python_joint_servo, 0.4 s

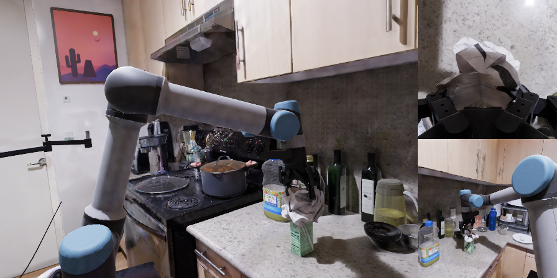R joints -194 -73 90 -110 -98 163, 620 -51 180, 1 -14 -99, -5 99 -14, 81. Camera 30 -668 473, 42 90 -11, 90 -42 -7
arm.servo_j([-3.386, -1.269, 1.563, -1.914, -1.707, 2.847])
arm.gripper.move(0.081)

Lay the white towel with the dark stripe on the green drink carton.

arm.servo_j([-3.386, -1.268, 1.565, -1.916, -1.707, 2.847])
